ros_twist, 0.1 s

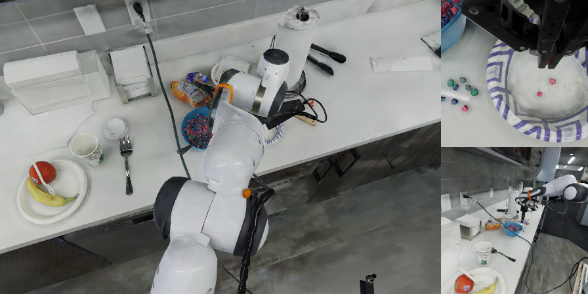R 697 -253 54, 1 1 -100, 53 -85 0, 7. Camera 101 -113 1037, 45 0 -89, 1 -100 0

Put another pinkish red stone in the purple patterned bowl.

twist: {linear: {x: 0.007, y: -0.001, z: -0.026}, angular: {x: 0.01, y: 0.00, z: 0.09}}
gripper: {position: 0.000}
